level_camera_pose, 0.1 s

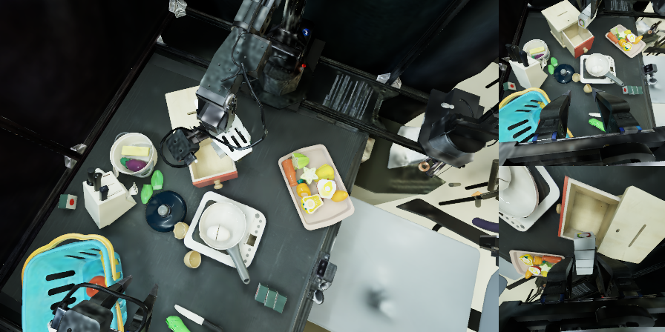R -46 553 215, 0 100 5, -54 -4 84, 37. L -195 487 -89, 22 71 67, 95 -1 -31, 42. Camera 700, 0 96 27, 100 0 0
R488638304500600505446496584037 L451622228522571567595499469042

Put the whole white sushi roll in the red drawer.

R478637298499600504466496594020 L451622228522571567595499470042
